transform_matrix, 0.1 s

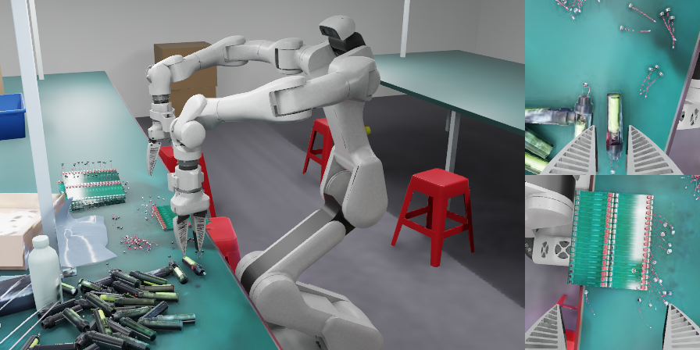R 321 -329 130, -1 14 -99, 100 8 0, 119. L 363 164 71, 1 0 -100, -97 -24 -1, 36. Base. Camera 692 1630 830, -33 -88 -34, -94 35 0
right matrix: -0.083 0.996 -0.009 0.321 0.986 0.084 0.142 -0.329 0.142 0.003 -0.990 0.130; gripper: 0.119
left matrix: 0.241 -0.971 0.012 0.363 -0.971 -0.241 -0.002 0.164 0.005 -0.011 -1.000 0.071; gripper: 0.036
base: 0.000 0.000 0.000

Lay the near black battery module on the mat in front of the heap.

right matrix: -0.083 0.996 -0.009 0.321 0.987 0.084 0.139 -0.330 0.140 0.002 -0.990 0.130
left matrix: 0.244 -0.970 0.011 0.362 -0.970 -0.244 -0.002 0.163 0.005 -0.010 -1.000 0.070; gripper: 0.037
